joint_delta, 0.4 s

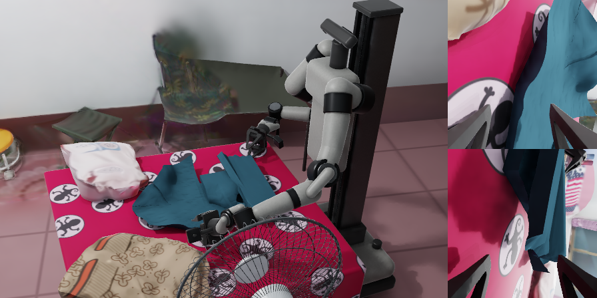R joints 59 7 46 -139 -74 -76 -2, 224 -191 52, 73 60 -32, 24 21 95, 62. L joints -25 27 -13 -65 77 57 -15, 557 157 43, 43 -72 -54, 4 -58 81, 55. Camera 928 1435 1275, -28 -78 -56, -94 34 0

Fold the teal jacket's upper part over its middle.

R501451488488454475510501 L497492495506492499497501
